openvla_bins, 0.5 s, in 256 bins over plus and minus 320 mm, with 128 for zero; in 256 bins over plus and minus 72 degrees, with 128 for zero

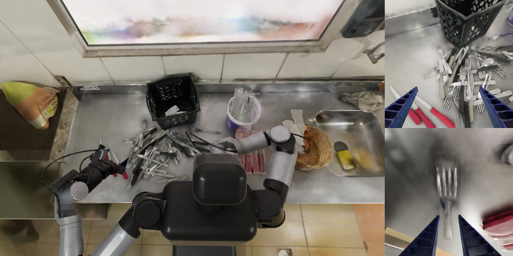R 195 269 1190, 22 52 83, 61 -74 30, 33. L -350 125 1044, 35 -46 82, 91 36 -19, 103. Camera 1219, -2 -39 -92

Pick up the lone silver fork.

128 127 125 127 129 129 0 128 128 128 128 128 128 255
